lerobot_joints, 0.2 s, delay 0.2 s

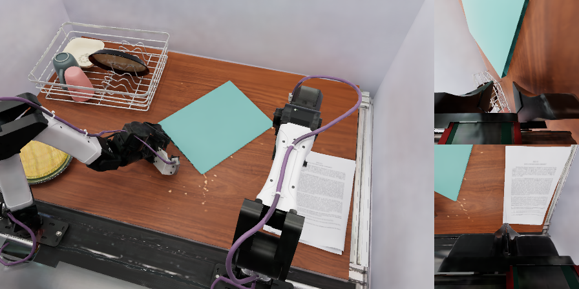R joints -5 77 71 -64 -2 -4, 264 -324 173, 36 0 -93, 0 -100 0, 0. L joints -45 103 39 28 -20 78, 360 73 44, 77 -30 -56, -52 22 -83, 47. Camera -241 -282 945, 56 15 -82, 26 -97 0
{"right_j1.pos": -4.6, "right_j2.pos": 76.6, "right_j3.pos": 71.5, "right_j4.pos": -63.6, "right_j5.pos": -1.7, "right_j6.pos": -4.0, "right_grip.pos": 0, "left_j1.pos": -44.7, "left_j2.pos": 103.3, "left_j3.pos": 39.4, "left_j4.pos": 28.4, "left_j5.pos": -19.9, "left_j6.pos": 77.5, "left_grip.pos": 54}

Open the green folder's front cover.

{"right_j1.pos": -4.6, "right_j2.pos": 76.5, "right_j3.pos": 71.5, "right_j4.pos": -63.6, "right_j5.pos": -1.7, "right_j6.pos": -4.0, "right_grip.pos": 0, "left_j1.pos": -45.0, "left_j2.pos": 103.6, "left_j3.pos": 39.7, "left_j4.pos": 30.6, "left_j5.pos": -21.0, "left_j6.pos": 77.8, "left_grip.pos": 53}
